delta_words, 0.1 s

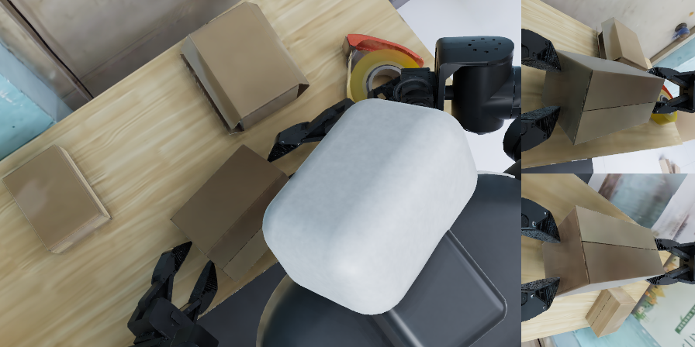R 33 1047 185, -76 55 -33, -63 -51 59, 45. L -100 1048 43, 32 55 77, 64 47 -60, 44. Camera 1159, 0 99 17, 100 0 0

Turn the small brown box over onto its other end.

R right 1 up 13 near 5 tipaway 7 ccw 3 tipleft 13 close 1 L right 5 up 15 away 1 tipaway 14 cw 3 tipleft 8 close 1
